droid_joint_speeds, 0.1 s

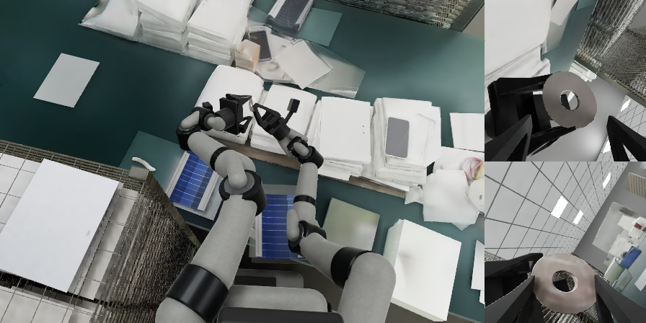R joints -10 -24 20 -69 23 44 -71, 608 46 271, 46 73 50, 58 18 -79, 49. L joints -76 -37 128 -68 -9 78 7, 589 66 293, 65 -63 -43, 59 7 80, 66. Camera 25 52 1212, 38 2 -92, 5 -100 0

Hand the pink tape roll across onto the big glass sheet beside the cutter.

[0.00, 0.00, 0.00, 0.00, 0.00, 0.00, 0.00, 0.93, 0.03, 0.02, -0.04, 0.10, 0.00, -0.08, -0.04, 0.26]
